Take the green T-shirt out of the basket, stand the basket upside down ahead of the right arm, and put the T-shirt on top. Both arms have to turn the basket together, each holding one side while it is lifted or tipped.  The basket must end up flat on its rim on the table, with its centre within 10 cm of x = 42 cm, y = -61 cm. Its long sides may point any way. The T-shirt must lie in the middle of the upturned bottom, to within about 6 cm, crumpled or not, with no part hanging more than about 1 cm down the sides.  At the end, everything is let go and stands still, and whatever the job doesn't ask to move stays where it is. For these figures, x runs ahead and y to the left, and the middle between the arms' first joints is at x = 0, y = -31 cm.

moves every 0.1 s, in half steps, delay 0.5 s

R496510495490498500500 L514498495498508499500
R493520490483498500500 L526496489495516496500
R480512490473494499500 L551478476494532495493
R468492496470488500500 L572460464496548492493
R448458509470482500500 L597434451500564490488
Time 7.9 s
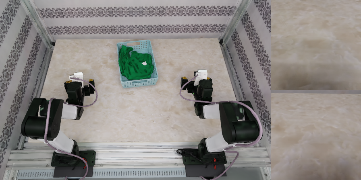C560 R583712391506535594600497495093 L431716391487539591599507511093

R438442513469480501500 L618428441500576490491
R427440510462476501500 L631416434500584490486
R422442506457474500500 L638406431503590490490
R414444510457472500500 L625398444506582492488
R406450514457472500500 L612388455512572491493
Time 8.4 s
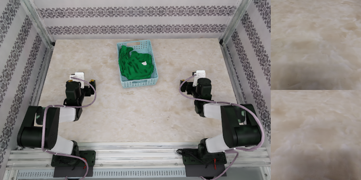C560 R581714389504547588600496498093 L436711388500539592600504498085

R388476525457470497500 L584410468511554496494
R374494530456470495500 L559432475510538497500
R360514529459468491500 L535458484506524499500
R355526528462468491500 L522470487506516499500
R363530524464472491500 L516470492506512499500
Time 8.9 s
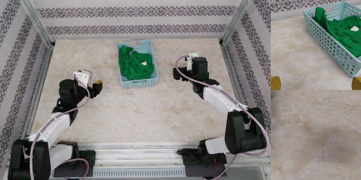C560 R566695398491560579599497513093 L458690379547530583587498451063

R372528523469474491500 L515468494508508499500
R387522520472478491500 L512468497508508499500
R396520514473478492500 L512468497510506500500
R412518511476482495500 L510470497508506499500
R421520505478482493500 L507478498507504500500
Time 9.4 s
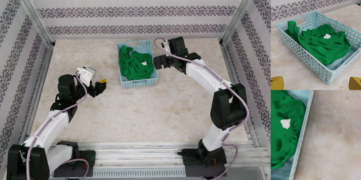C560 R541694408481574564595497532093 L464685376558529576580497440061

R436512502484486495500 L503492500
R445504503490486497500
R461502495491490498500
R468502496493492500500
R480508490491494498500
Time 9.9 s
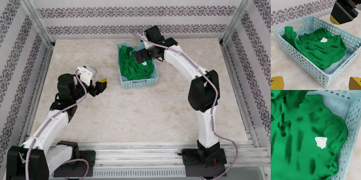C560 R519695417476581553590498544093 L466682376560526575578499438061

R484514488491494498500
R486516485491494498500
R486516485493494500500
R487514488493494500500
R486514489494494501500
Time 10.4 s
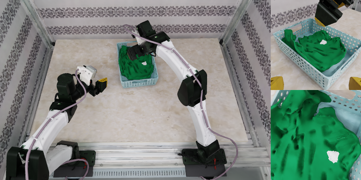C560 R511693421474582551588498548093 L466681376561525575578500437061

R487512490496494499500
R490508493
R495504496
hold
R502496501
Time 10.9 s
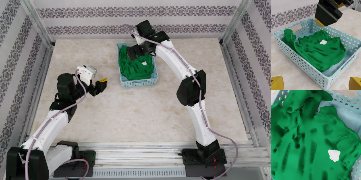C560 R510694420474583550587499549093 L466681376561525575578500437061

R500496503
R502496504
R502496501
hold
hold
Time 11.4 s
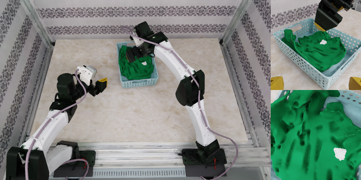C560 R509696419473584547586499551093 L466681376561525575578500437061

hold
R502522504497504498500
R503544510494506495500
R496568522492508497500
R489584534495510496500
R488580536500510500500
R489564537506510505500
R491556528509508504500
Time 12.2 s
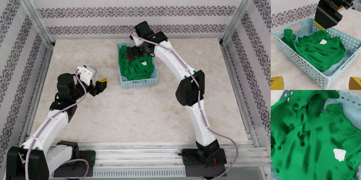C560 R508696419473584547586499551093 L466681376561526575578500437061

R496566522508506503500
R502564511504506501500
R508558503500506500500
R514550495496506495460
R517548490493506492460
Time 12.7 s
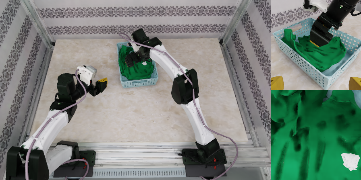C560 R507712422476587542587500550093 L466681376561526575578500437061

R522548487492508491460
R525552481487506490460
R525554477486506489460
R523558473483506490472
R522558471481504488484
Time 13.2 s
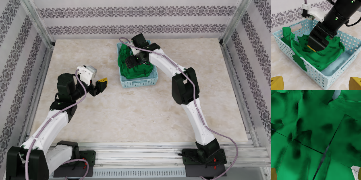C560 R505718424472584546587501550065 L466681376561526575578500437061

R519554472483504490484
R519552472483504490484
R519550472483502490490
R519548472483502490490
R518548473483502490490
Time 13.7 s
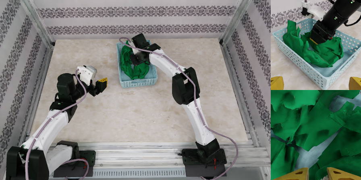C560 R505717426473582550587499549016 L466681376561526575578500437061

R518546473483502490490
R518546473483502490490
R517546475484502491490
R517544475484500491490
R517544475486500489490
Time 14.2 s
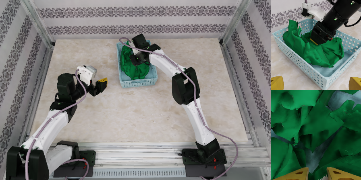C560 R505718426473582550588500548016 L466681376561526575578500437061

R515542476486500489490
R515542476486500489490
R515542476484500491490
R515542476484500491490
R515542476484500491490
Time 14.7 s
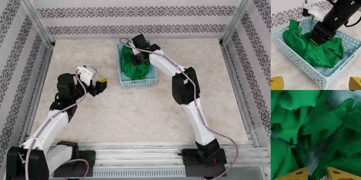C560 R506718426473583549588500547016 L466681376561526575578500437061

R515542476486500489490
R515542476486500489490
R515542476486500489490
R515542476484500491490
R515542476484500491490
R500500500500500500490
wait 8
R505490494
R508478486497500498490
R514444478495498496490 L494518511488490503500
R519410469496498495490 L487538523476478505500
R520354467503496500490 L493560540458468509500
R515300474515496506490 L497568553444460511500
R510248480531496516490 L510560566438458513500
R508206486546494525490 L512558570435454513500
R514190478554494528490 L513558565435454513500
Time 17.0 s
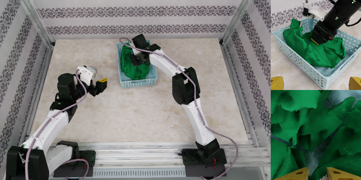C560 R506718425474584548588500547015 L466683376560527575578499438061

R519192472557494531490 L509562557434454515500
R545214464553502530490 L507560550435454516505
R568234456549508527490 L506558545436456514505
R605284451540516520490 L502554537441458515505
R637332448529524515490 L501552531441462515500
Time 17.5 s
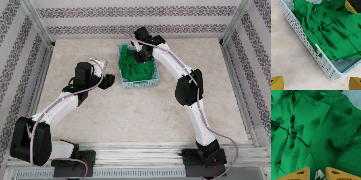C560 R512697415477587543588499548013 L472696390541559569590487458061

R659376450518530509490 L500548523445464516500
R661396454517532508490 L500544517448468516500
R658402454517534508490 L495542506451470515500
R655402452518532506490 L493540502452472514500
R637398461524530505490 L493534500458476513500
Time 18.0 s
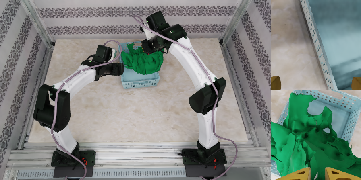C560 R525668403474581553590500544013 L478705404523582553597483484067

R621402466526526505490 L493532500460478513500
R586408480529518505490 L491522496469484511500
R560412490529512505490 L490514493476486509500
R530414500532504504490 L488510486478490509500
R514416505534500505490 L489506492484492508500
